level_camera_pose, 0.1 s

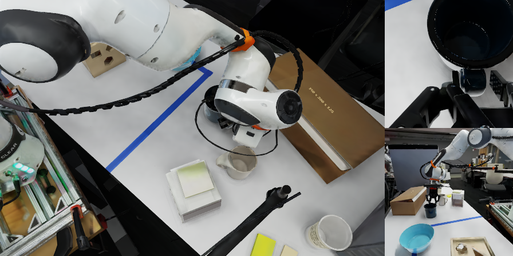R 123 779 438, -22 88 43, 90 1 45, 46. Camera 842, 0 89 46, 100 0 0
R531695359478588543590501545046

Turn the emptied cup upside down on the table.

R530697360479588542590501545045
